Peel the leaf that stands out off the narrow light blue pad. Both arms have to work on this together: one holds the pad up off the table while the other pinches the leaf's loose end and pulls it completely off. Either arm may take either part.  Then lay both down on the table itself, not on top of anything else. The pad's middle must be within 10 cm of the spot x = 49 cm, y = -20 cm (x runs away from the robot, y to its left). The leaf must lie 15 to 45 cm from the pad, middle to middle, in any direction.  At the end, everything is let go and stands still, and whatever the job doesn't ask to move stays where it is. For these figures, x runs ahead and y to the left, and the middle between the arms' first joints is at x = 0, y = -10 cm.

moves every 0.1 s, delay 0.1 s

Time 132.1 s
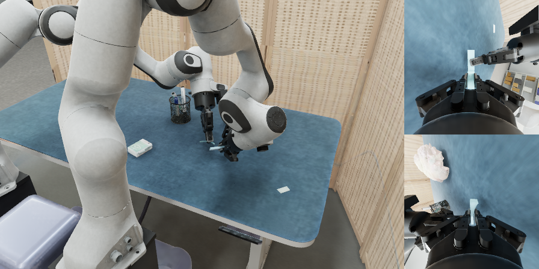C533 R515662475464570562510569428010e481519408 L504659480512571431513430430016e397560485

L504508494
L503507494
L503506495
L502504497
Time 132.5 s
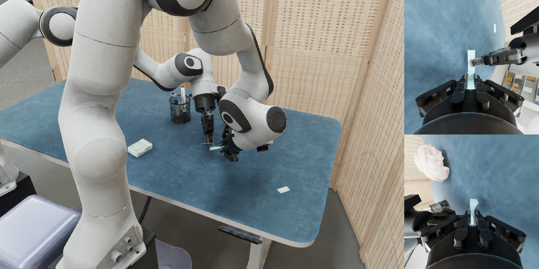C533 R515662475464570562510569428010e481519408 L505660479512571431513430430016e397561485

L502503498
L501503498
L501503498
L502503498
L501503498
L501502498
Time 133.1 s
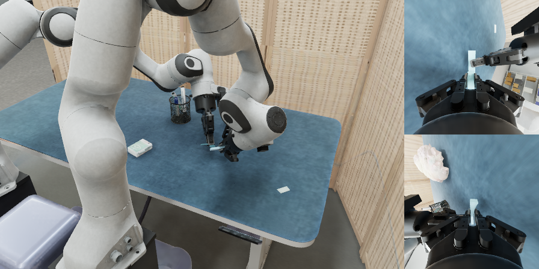C533 R515662475464570562510568428010e481519408 L505661479512571431513430430016e397561484

L501502498
L501501498
hold
hold
hold
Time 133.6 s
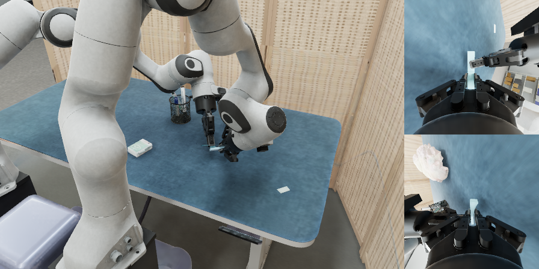C533 R515662475464570561510568428010e481519408 L506661478513571430512429430016e398562484

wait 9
L498500501
L497500500
L497500500
L497500500
L497501499
L497502498
L497503497
L497503496
L497503496
L497503496
L497503497
L497503497
L497503497
L497503497
L497503497
L497503497
L497503497
L497503497
L497503497
L497503498
L496500500
L495497503
L495497503
L495497503
L495497502
L495498502
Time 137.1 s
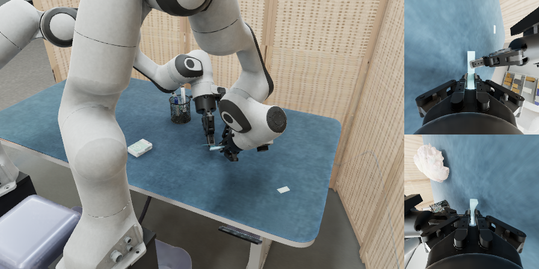C533 R515662475464570562510569428010e481519408 L505661478513570430512429431016e397562485

L495498502
L495498502
L496499500
L496501499
L496502498
L497503496
L497503496
L497503497
L497502497
L497502497
L497502497
L497502497
L497502497
L497502497
L497502497501500500534
L497502497501500500534
L497502497501500501534
L498501498501500500525
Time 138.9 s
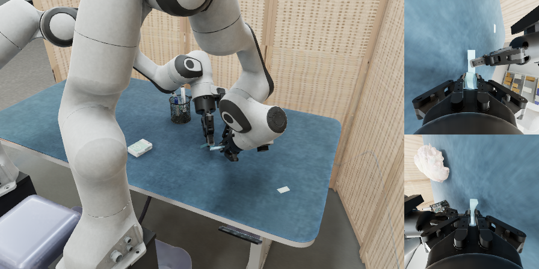C533 R515662475464570562509569428010e481519408 L505662478512570430512429431032e397561485

R497502499 L502496501502500500512
R495502500 L504493503
R495502500 L504493502
R496503499 L503496501
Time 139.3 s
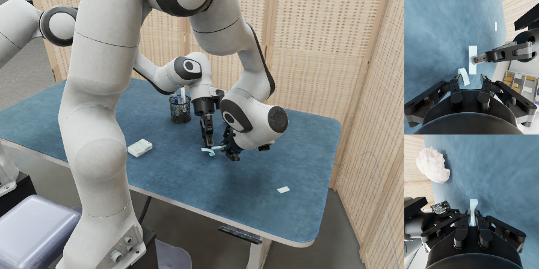C533 R516661476464570562509569428010e481519408 L504662477512571430512429431050e397561485

R496503498
R497503498 L501503499
R498502498 L500503499
R499502499 L501503500
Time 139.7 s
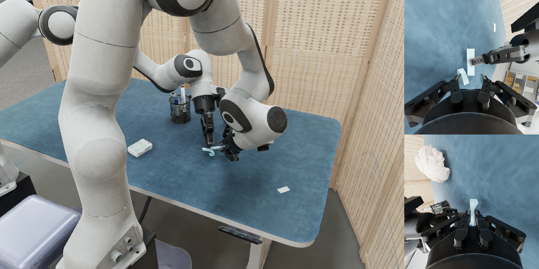C533 R515662475464570562509569428010e481519408 L504661478512571431512430430050e397560484

L500499503
L499495507
L497487514
L496479520
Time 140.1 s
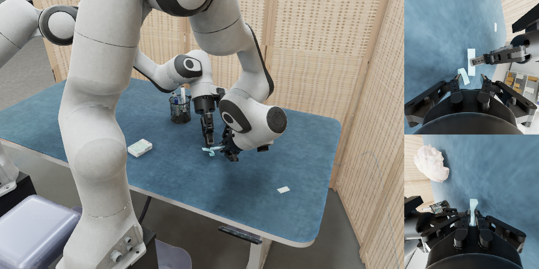C533 R515662475464570562509569428010e481519408 L504661478512572431512430429050e397560484

L495475522
L495474521
L496481515
L497489508
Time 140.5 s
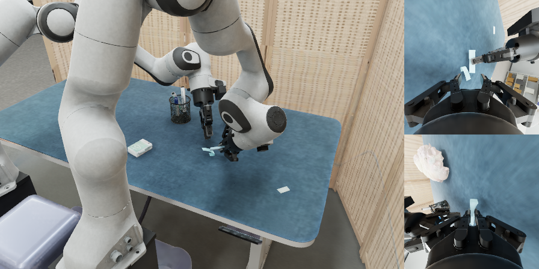C533 R515662475464570562510568428010e481519408 L503656484513572432512431429050e396558485

L498495502
L499497500
L499497500
L499497500
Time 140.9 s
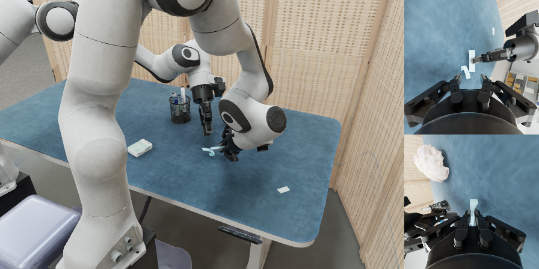C533 R515662475464570561510568428010e481519408 L503654485513572432512431429050e395557486

L500497501
L501498501
L502499501
L502500501
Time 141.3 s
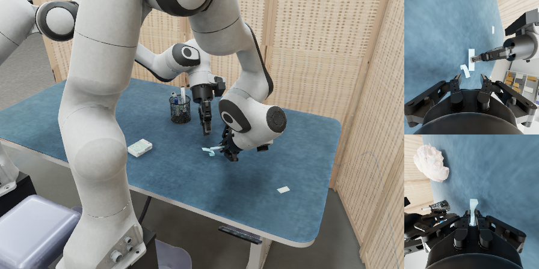C533 R515662475464570562510568428010e481519408 L502654485512572432513431429050e395557486

hold
L502502500
L502502499
L501502499
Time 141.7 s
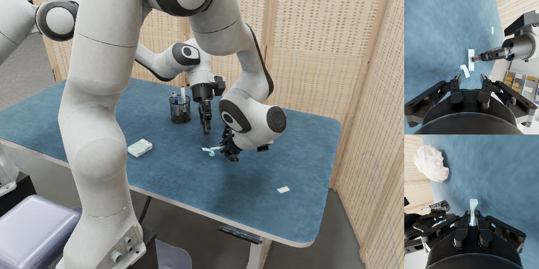C533 R515662475464570562510568428010e481519408 L503653485512572431513430430050e395558486

L501502500
hold
hold
hold
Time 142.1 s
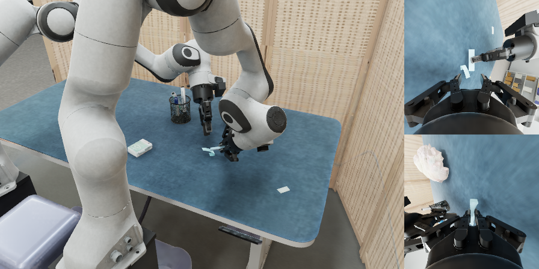C533 R515662475464570561510568428010e481519408 L503654485512571431513430430050e395558486

hold
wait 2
L490489503504502500500
L480479506509504500500
R500496500 L469470509511504500500
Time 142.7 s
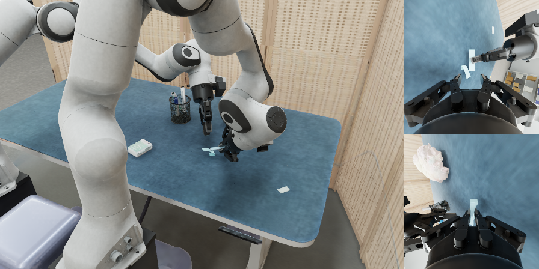C533 R515662475464570561510568428010e481519408 L503654486511572432512431429050e394557486

R499492501 L459464510512505500500
R499488501 L451463512512504500500
R499487501 L456472509510504499500
R495480503497504501490 L453478510510504499500
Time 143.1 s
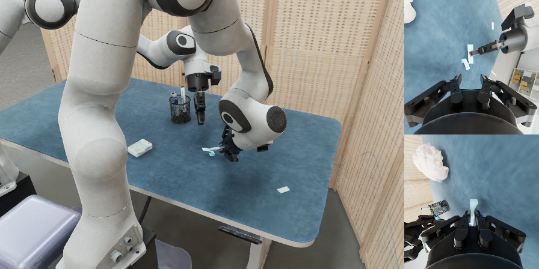C533 R515662475464570561510568428010e480519408 L496644489508578438509437423050e390547484

R491474505493507502490 L450482510510504499500
R486469506490509502490 L447483511511504499500
R486472504491508501490 L454486508509504498500
R479473505490508500490 L452485509510504498500
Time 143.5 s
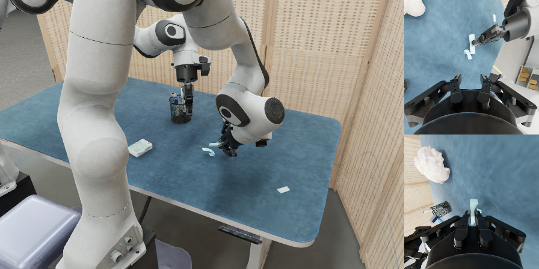C533 R514658477465573559505564424010e477517408 L486639493506583444507444418050e383536481

R473476506489509500490 L449486510510504498500
R467477508487510501490 L445485512511504498500
R471481506490508501490 L453487509509503498500
R470484507490509500490 L451487510510504498500
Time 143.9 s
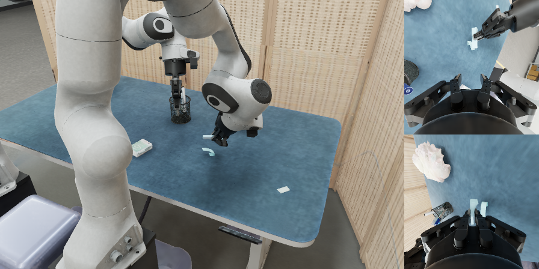C533 R507653481468578553498556417010e468513407 L475635496504587451503450413050e376528478

R470487507490510500490 L448488511510504498500
R467490508488511501490 L444489512511504498500
R472491506490509501490 L452491509509503498500
R472493507490509500490 L450490509509504498500
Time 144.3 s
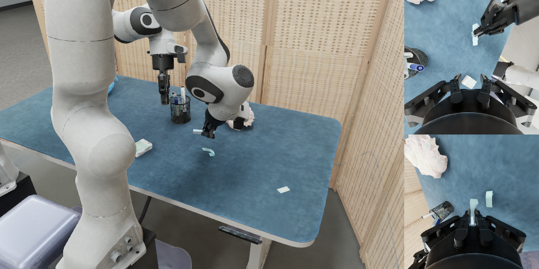C533 R499651485470583548491547412010e461511407 L464632500502591458500458409050e369521473

R471494507490510500490 L448490510510504498500
R468496508489511500490 L444490511511505498500
R473496506491509500490 L452491509509503498500
R473497507490509500490 L450490508509503498500
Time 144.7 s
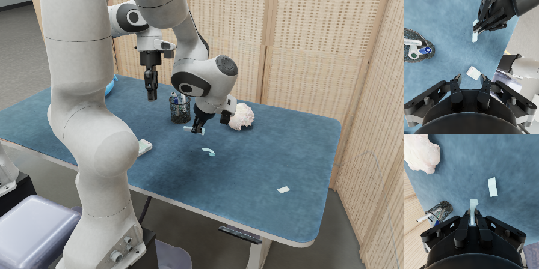C533 R490651489472587541483538409010e458510408 L452630504501594465497465406050e362516469

R473499507490510500490 L448490509509504498500
R470501509489511500490 L444491511510505497500
R475501506491509500490 L452492508508504497500
R474504507491509500490 L450491507509504497500
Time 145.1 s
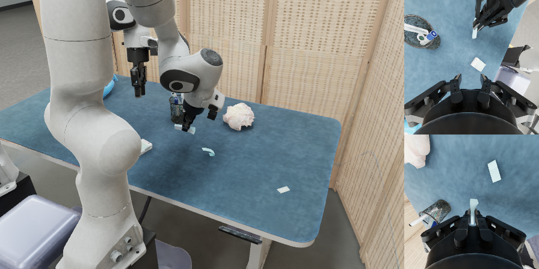C533 R482652493474590534475528407010e455510410 L441628508499596473494473404050e355512463

R474508508490510501490 L448491508509504497500
R472511510489512501490 L445490509510504497500
R477511510491510500490 L453491506508504497500
R477514512491510500490 L451490506509504497500
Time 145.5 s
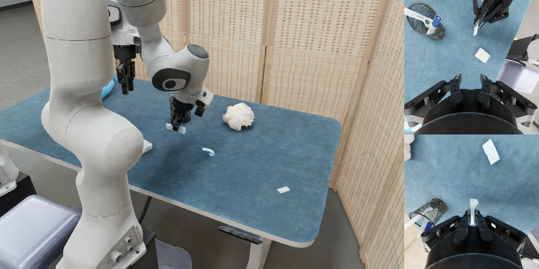C533 R473653495475593526468518407010e453511412 L430626513499598480490480402050e348508458

R477517515491510501490 L450489507509504497500
R475519517490511502490 L446488508510505497500
R481516516492510502490 L453490505508504497500
R483520516489512502490 L453489505510505497500
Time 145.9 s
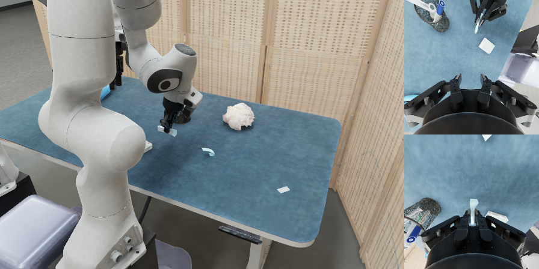C533 R465658498476595518460508408010e454512416 L418623517498599488487488402050e341506452

R486523515486514502490 L452488505512506497500
R489523513489512502490 L462491501510505497500
R491522511493508502490 L472494497506503497500
R496518508497505502490 L482498494503502497500
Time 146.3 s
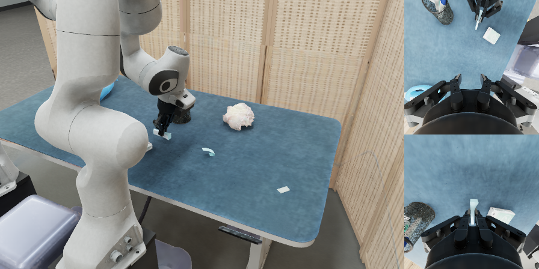C533 R460663501477597510452497413010e455516423 L408620520498600498483497402050e334506446

R500513506499503501490 L488500494502502497500
R502507506500503500490 L490502496502502497500
R503502506 L490502496501501497500
R503500506 L490501495
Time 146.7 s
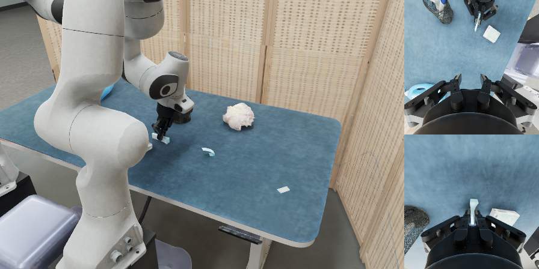C533 R459668501475597508451494413010e456518427 L407619520499600499482499402050e332505443

R503500506 L492500496
R502500506 L497498496
R502500506 L501498497
R502500505500503500540 L503499498
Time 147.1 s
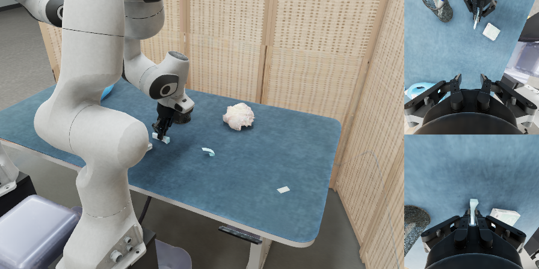C533 R459667502476597508450495413010e456518427 L404619519500600501481500402050e330506441

R501501503500502500540 L504501499
R500501501500501500540 L504502499
R500501500500500500528 L504502499
R500500500500500500515 L503502500
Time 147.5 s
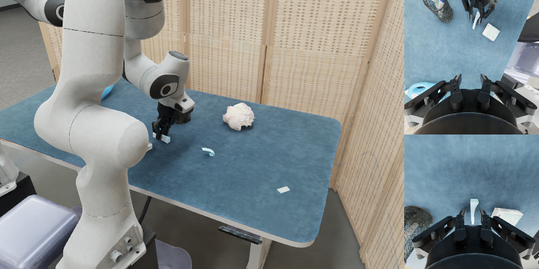C533 R460668503476597509449495414041e457519427 L404619519500600501481501402050e329506440

L502502500
L502502501
L501502501
L501502502
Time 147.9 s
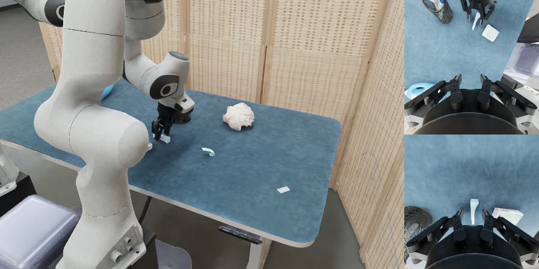C533 R460668503476597509449495414050e457519427 L404619518501600500482500402050e329506440

L501502502
L501502501
L502501501
L502500501
R499486498 L502499502
R499473497 L502499502
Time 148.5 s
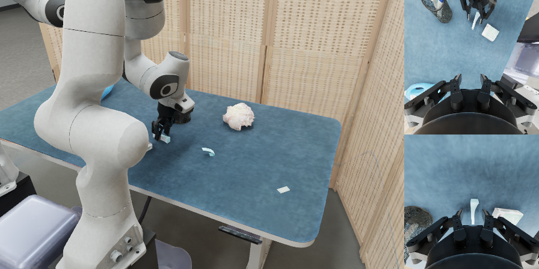C533 R460668503476597509449495414050e456518427 L404620518501600500482500402050e329506441

R498472496 L502499502
R497466494
R497465491
R497467488
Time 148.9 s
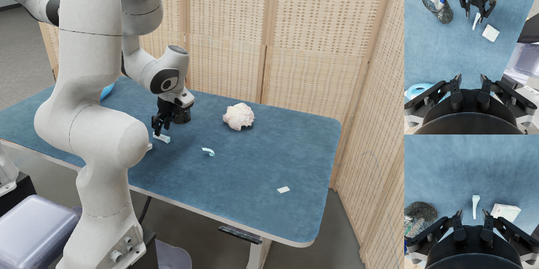C533 R460662505476597510448496415050e455516424 L405619519501600500482500402050e330506441

R498471486
R498475485
R498480484
R498483485
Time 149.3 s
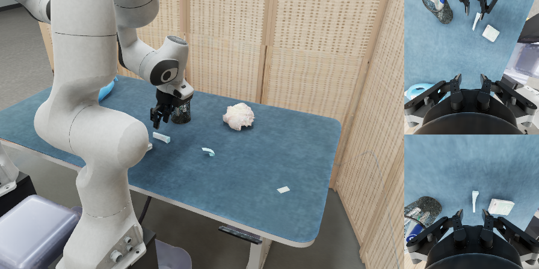C533 R459655505476597510448496414050e452513419 L405620519501600500482500402050e330506441

R499484485
R499484486
R499484486
R499486487
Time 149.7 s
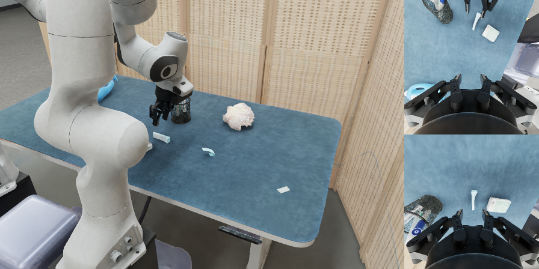C533 R459652504476597510448496414050e451512416 L405620519501600500482500402050e330506441

R499489487
R499492487
R499493487
R499494487
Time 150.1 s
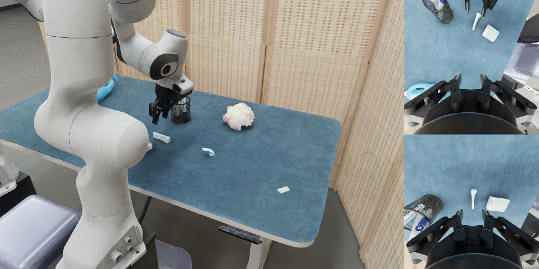C533 R459650504476597510448496414050e450511415 L405620519501600500482500402050e330506441

R499494489
R499495492
R499497496
hold
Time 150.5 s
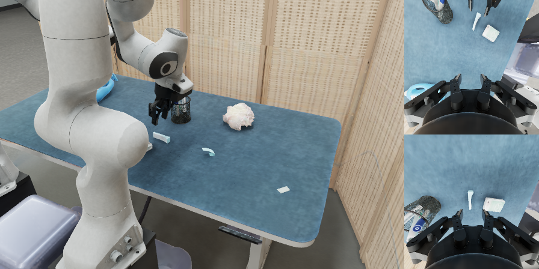C533 R459649501476597509448495414050e449510412 L405620519501600500482500402050e330506441

hold
R499502502
R499502502
R499502502
R499502502
R499502502
R499502502
R500502502
R500502502
R500502502
R500502502
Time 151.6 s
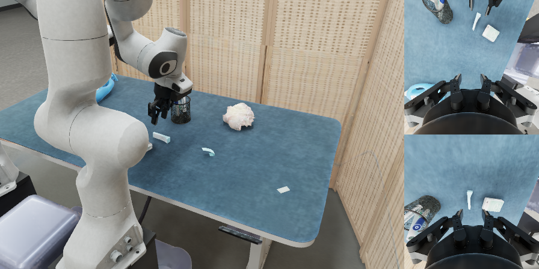C533 R459648500476597509449495414050e449510412 L405620519501600500482500402050e330506441

R500502502
R500501503
R501500503
R501499503
R501499503
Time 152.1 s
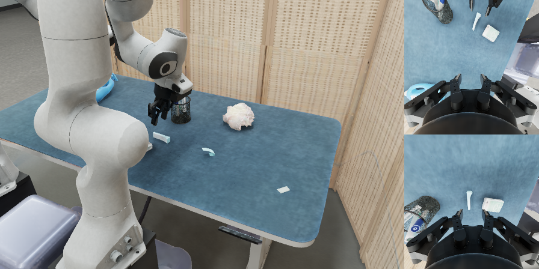C533 R458649500476597509449495414050e449510412 L405620519501600500482500402050e330506441

R500500502
hold
hold
hold
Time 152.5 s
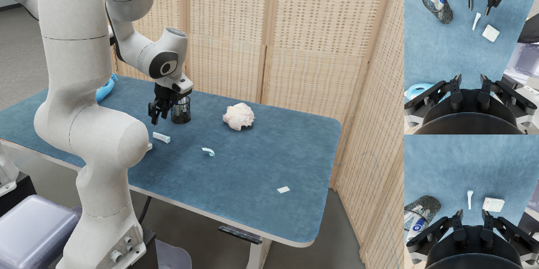C533 R459649501476597509449495414050e449510412 L405620519501600500482500402050e330506441

hold
hold
hold
hold
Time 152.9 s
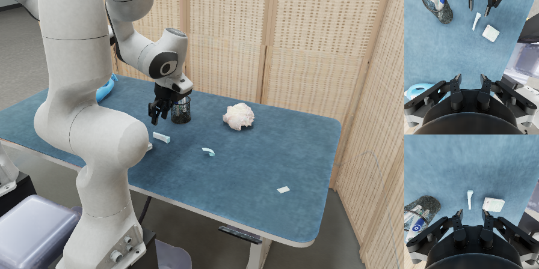C533 R459649501476597509449495414050e449510412 L405620519501600500482500402050e330506441

hold
hold
hold
hold
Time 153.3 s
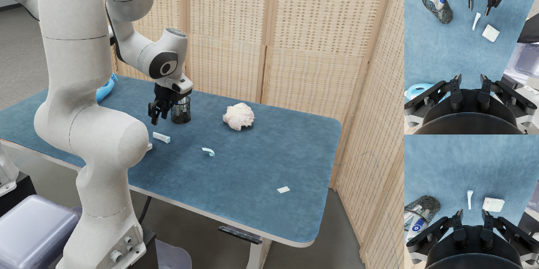C533 R459649501476597509449495414050e449510412 L405620519501600500482500402050e330506441

hold
hold
hold
hold
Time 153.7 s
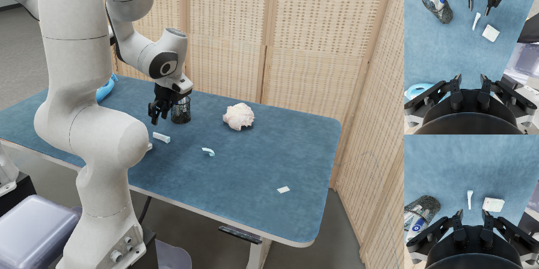C533 R459649501476597509449495414050e449510412 L405620519501600500482500402050e330506441

done
